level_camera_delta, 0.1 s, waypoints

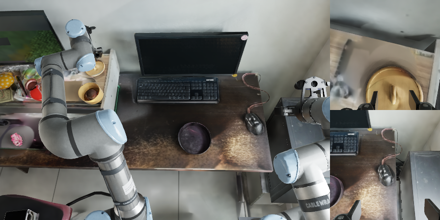R 400 861 475, 1 87 49, 100 0 -2, 88. L -424 1037 892, -11 95 29, 97 4 23, 47. Camera 1292, -5 87 50, 100 5 0

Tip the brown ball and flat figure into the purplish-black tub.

L500492500500500501503
